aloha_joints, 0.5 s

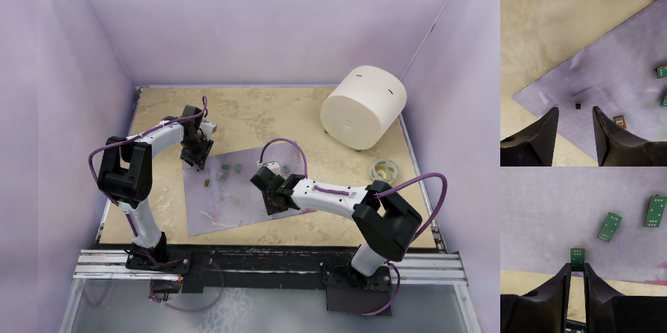R joints 56 95 54 -29 12 33, 194 -46 30, 35 16 -92, 35 -94 -3, 13. L joints -11 107 71 -40 2 7, 346 240 31, 21 -7 -98, -32 -95 0, 36. Camera -139 -23 915, 48 7 -87, 8 -100 -3
[-0.186, 1.863, 1.233, -0.703, 0.027, 0.127, 0.41, 0.972, 1.661, 0.944, -0.504, 0.208, 0.576, 0.14]

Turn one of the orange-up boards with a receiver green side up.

[-0.190, 1.898, 1.234, -0.714, 0.012, 0.111, 0.22, 0.976, 1.686, 0.938, -0.507, 0.232, 0.583, 0.00]
